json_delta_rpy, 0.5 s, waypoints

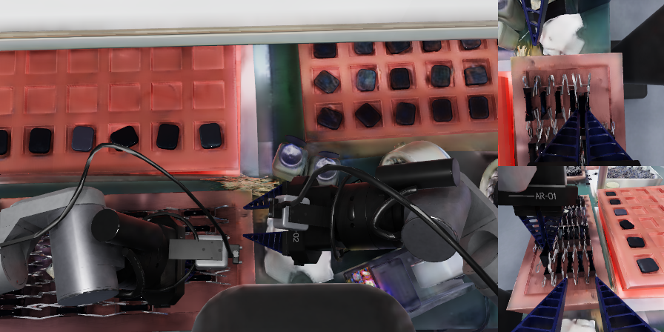R 251 6 119, 3 87 -50, 100 -3 -1, 39. L 186 94 90, -7 -40 -91, -100 1 7, 9. Camera 142 9 1062, 20 0 -98, -2 -100 0

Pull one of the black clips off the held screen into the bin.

{"right": {"position": {"x": -5.0, "y": 14.2, "z": -4.2}, "rotation": {"roll": 2.7, "pitch": 0.0, "yaw": 1.4}, "grip": 0.37}, "left": {"position": {"x": 31.3, "y": 4.1, "z": 4.6}, "rotation": {"roll": -6.5, "pitch": -1.8, "yaw": 0.7}, "grip": 0.00}}
